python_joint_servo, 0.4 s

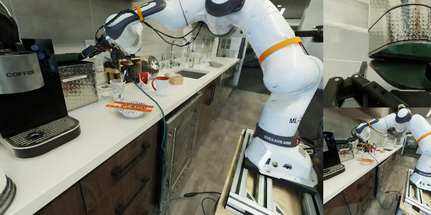R joints -19 43 37 -82 14 173 -45, 888 140 235, 73 40 -55, -48 88 1, 88. Camera 86 637 351, 48 -77 -41, -84 -55 5
arm.servo_j([-0.340, 0.756, 0.651, -1.436, 0.239, 3.014, -0.790])
arm.gripper.move(0.088)

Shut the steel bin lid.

arm.servo_j([-0.405, 0.569, 0.667, -1.726, 0.303, 3.109, -0.758])
